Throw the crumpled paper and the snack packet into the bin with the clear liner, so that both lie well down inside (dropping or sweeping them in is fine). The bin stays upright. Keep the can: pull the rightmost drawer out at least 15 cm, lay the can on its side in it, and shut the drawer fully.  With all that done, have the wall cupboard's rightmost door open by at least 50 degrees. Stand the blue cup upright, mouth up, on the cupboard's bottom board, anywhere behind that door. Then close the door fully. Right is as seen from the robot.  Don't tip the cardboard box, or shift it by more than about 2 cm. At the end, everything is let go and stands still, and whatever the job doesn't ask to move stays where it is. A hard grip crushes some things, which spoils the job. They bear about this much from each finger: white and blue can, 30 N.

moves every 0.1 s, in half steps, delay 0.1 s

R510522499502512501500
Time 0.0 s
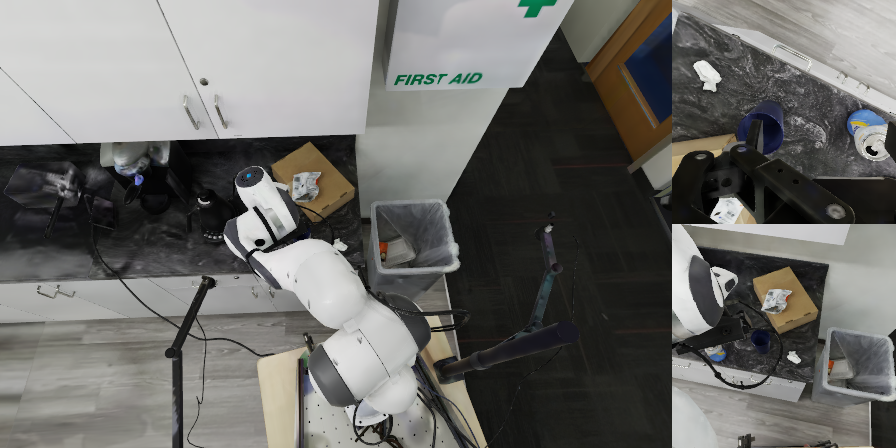C564 R463758360509600498411507455088e518655266

R518546497503524502500
R532570499505536503500
R540586500506542506500
R546590503506546506500
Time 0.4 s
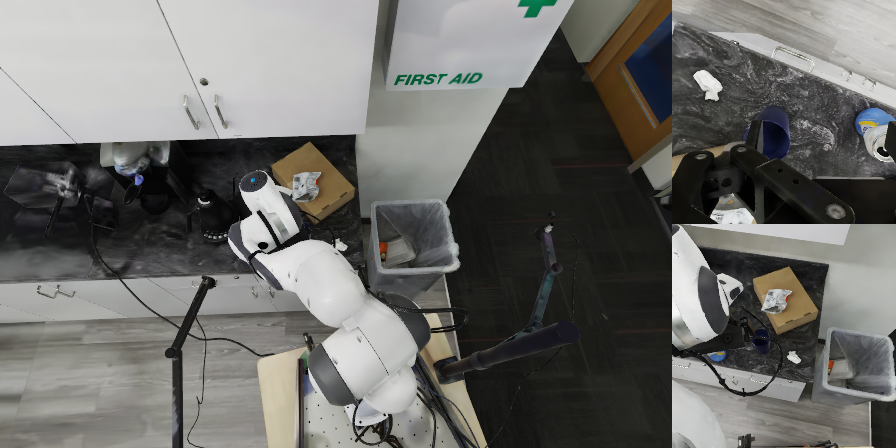C564 R466767360508600498405508469088e518655267

R549590505506548506500
R548586510507550507500
R549582512507550507500
R553580517507550507500
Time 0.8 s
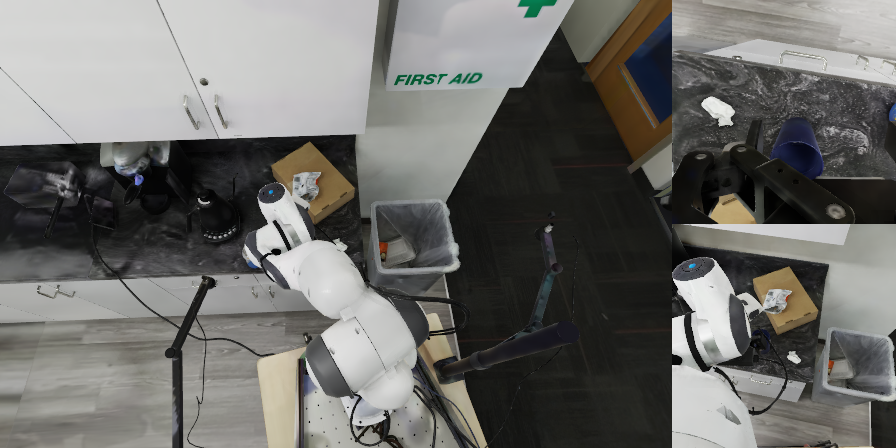C564 R472779361506600499401506489088e517655270

R555578521507550507500
R556574527507550507500
R559572531506548506500
R561570534506548506500
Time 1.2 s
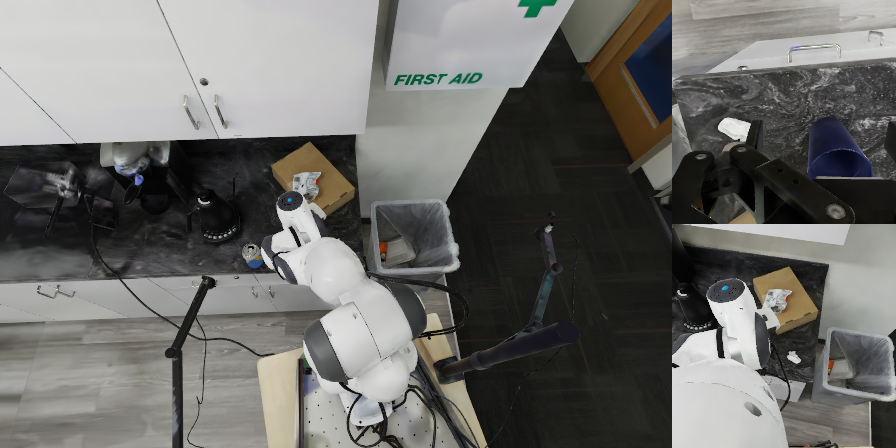C564 R480790364503600501401503513088e517656276

R562568540507546504500
R566564545507546504500
R567562548505544503500
R569558552506542502500
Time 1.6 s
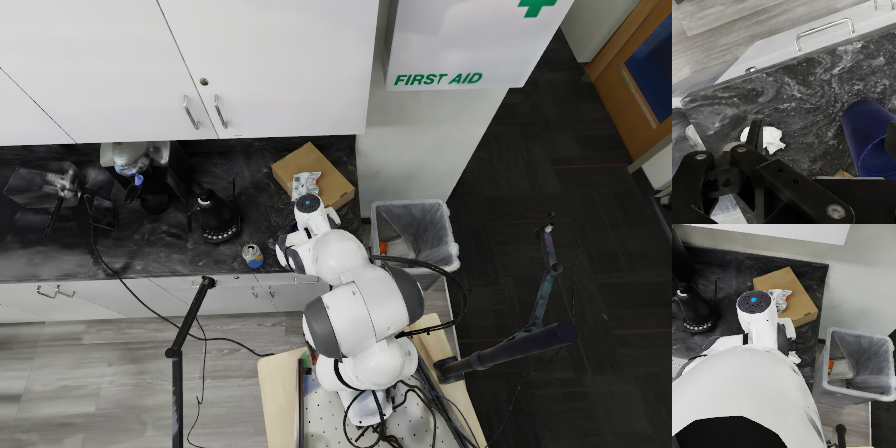C564 R489799370501600503406499535088e517657284

R570556554506542502500
R565548558506538502500
R557540556506532502500
R547534552504528500500
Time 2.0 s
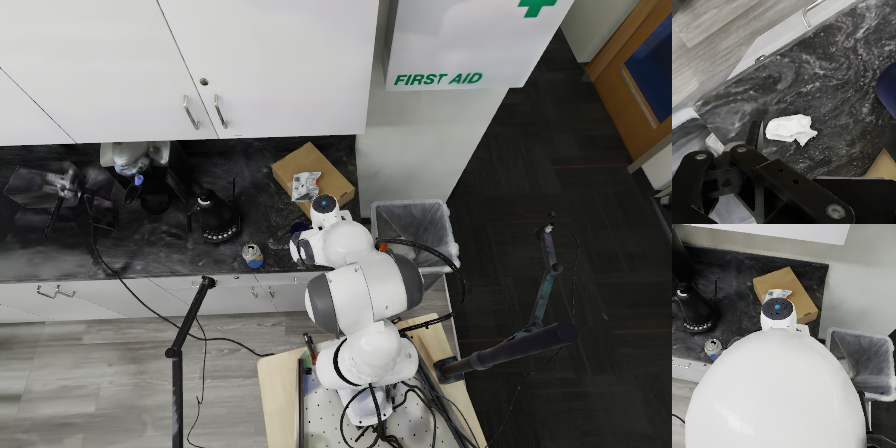C564 R498806376500600505415497552088e518660293

R533522538503518499500
R527518532503516499500
R524514530503514499500
R525514528503512499500
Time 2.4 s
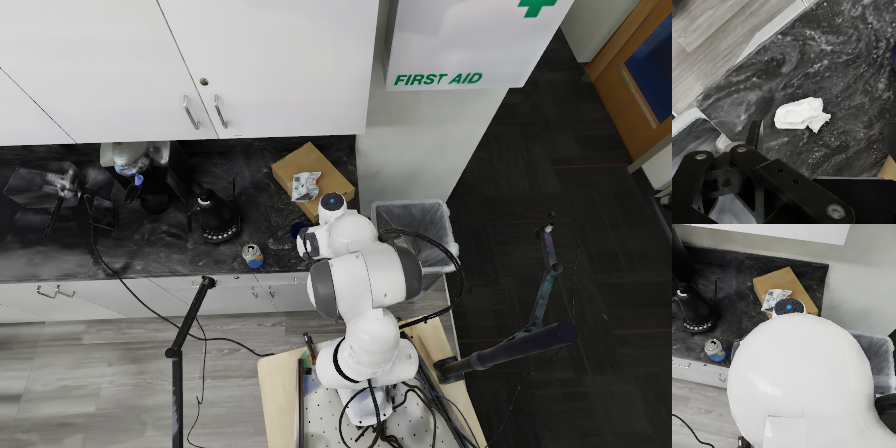C564 R502809381500600506420496560088e518662298

R526512526503512499500
R525512523503510499500
R524512522503510499500
R522512521503510499500
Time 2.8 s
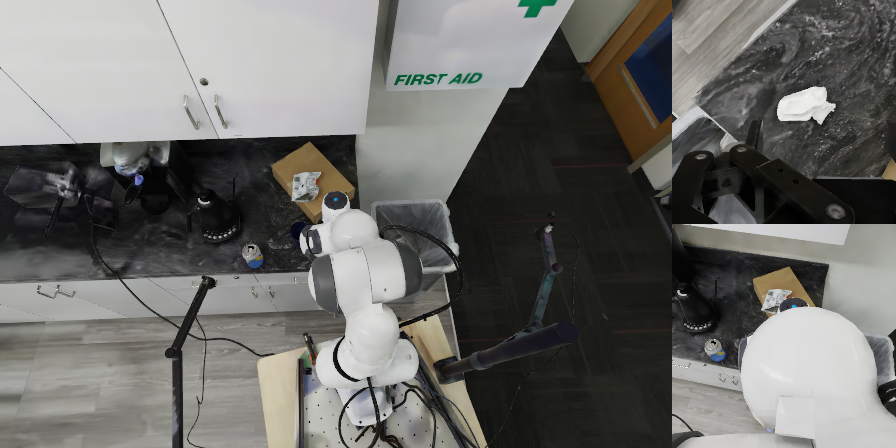C564 R505811383500600507423495564088e519663301

R520510520503510499500
R517508518503508499500
R513506513
R510502511
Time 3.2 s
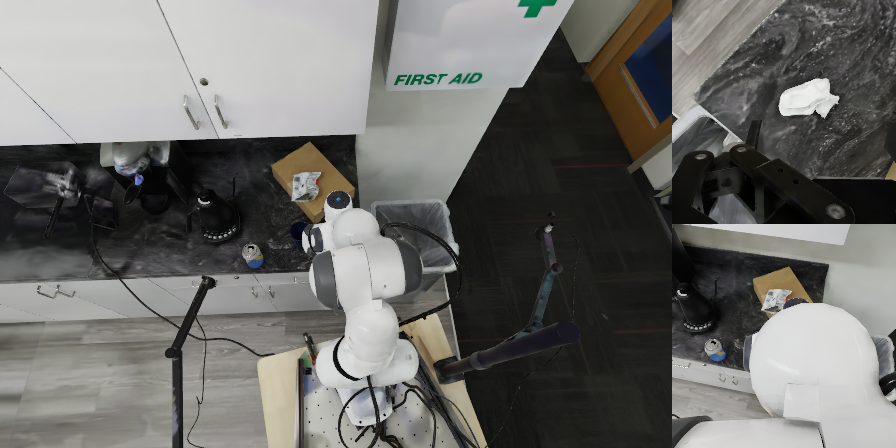C564 R506812384500600507425495566088e519663302

R508502510
R509500508
R509500508
R509502508
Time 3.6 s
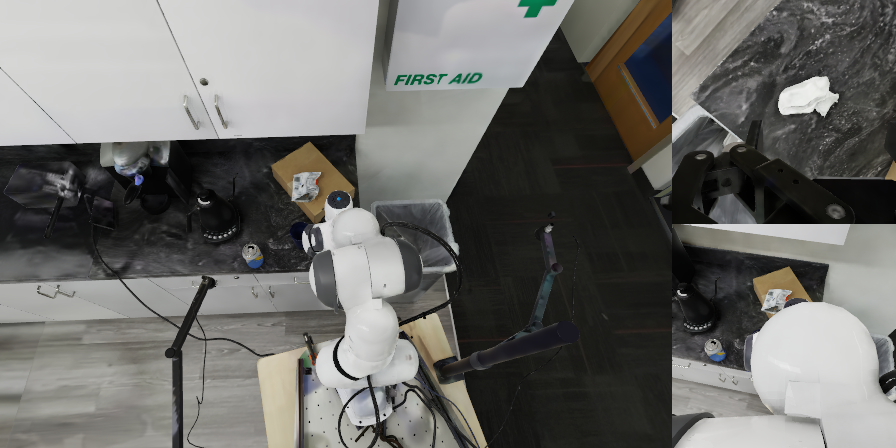C564 R506812385500600508425495566088e519663302

R507502504
R503502502
hold
hold
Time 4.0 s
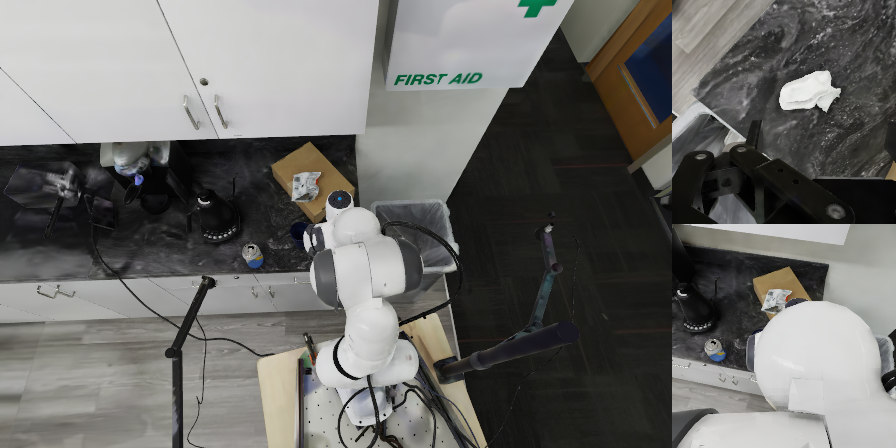C564 R507812385500600508426495567088e519664303

hold
hold
R499522502
R501546503
R500570504
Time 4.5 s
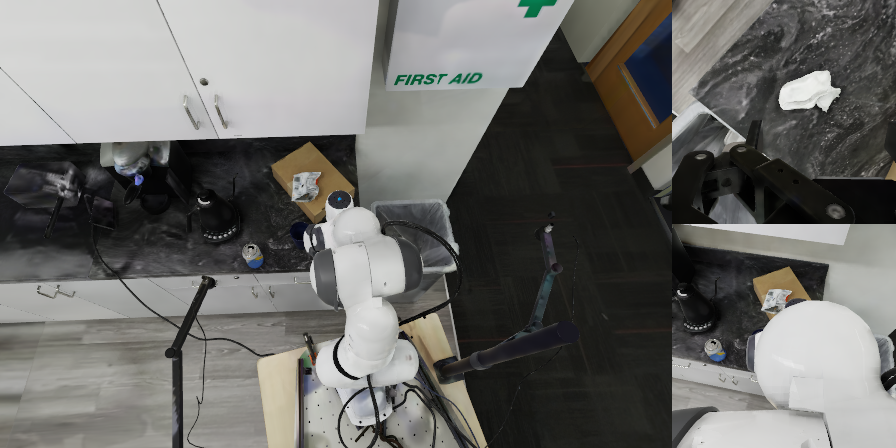C564 R507814386500600509426494567088e519665305

R500586504
R498570506
R496566509
R495556511
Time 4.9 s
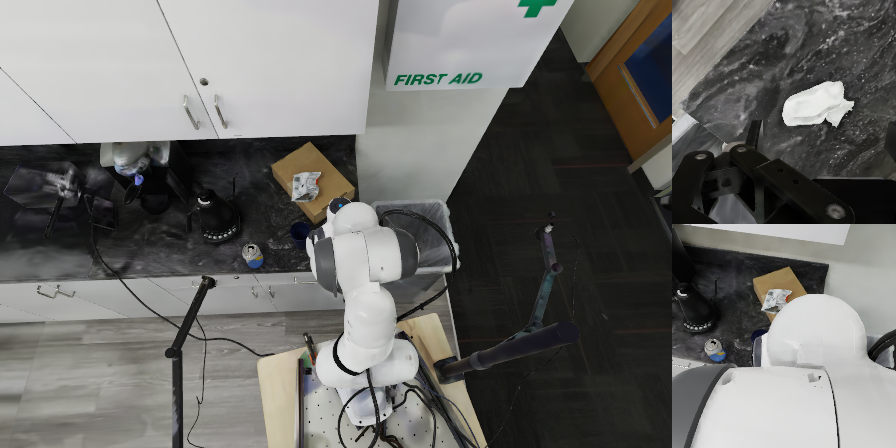C564 R508824385500600508426495567088e519670313

R494550510
R496534507
R497530505
R497526505
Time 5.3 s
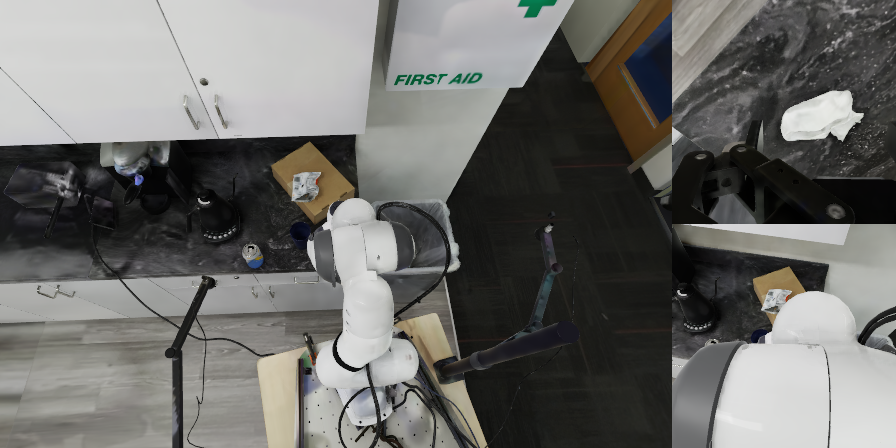C564 R508831386500600508426494567088e518674319

R497524505
R496520502
R496518502
R496518502
